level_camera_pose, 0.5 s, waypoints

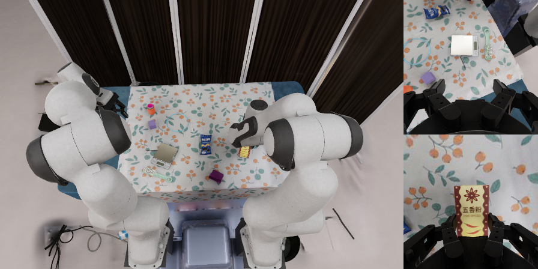R 225 1055 590, 0 100 0, 96 0 -27, 52. L -375 899 614, 40 91 -15, -37 0 -93, 85. Camera 1137, 0 85 53, 100 0 0
R556764398500600500596500473052 L406725404540591485463500407085

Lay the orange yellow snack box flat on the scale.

R520759396500600500570500428053
